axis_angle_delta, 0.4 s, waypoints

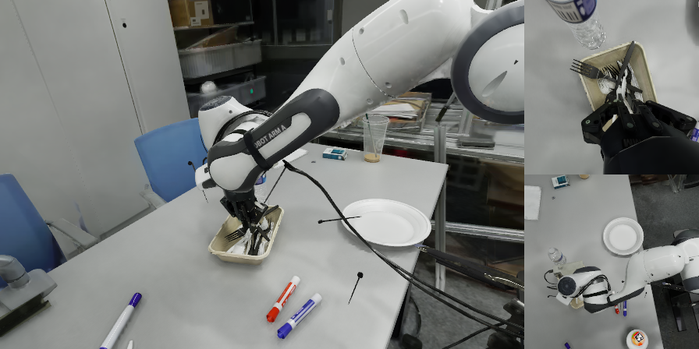R 765 -96 54, 0 -18 -98, -100 -2 0, 18. Camera 353 395 514, 53 -73 -44, -83 -56 -8

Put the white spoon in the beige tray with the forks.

position: -0.1 0.0 0.1; rotation: -0.26 -0.96 -0.01 0.4; gripper: 3.2
